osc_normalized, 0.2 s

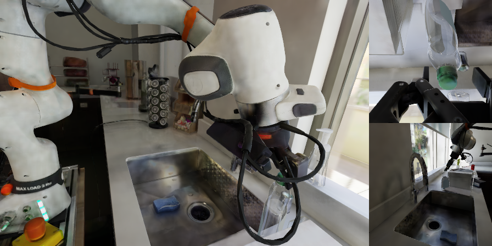R 528 -411 225, 45 -3 -89, 9 100 1, 61. Camera 169 -626 455, 44 84 -31, 89 -45 6

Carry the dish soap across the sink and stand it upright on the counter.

[0.000, -0.002, 0.000, 0.000, 0.000, 0.000, -0.39]
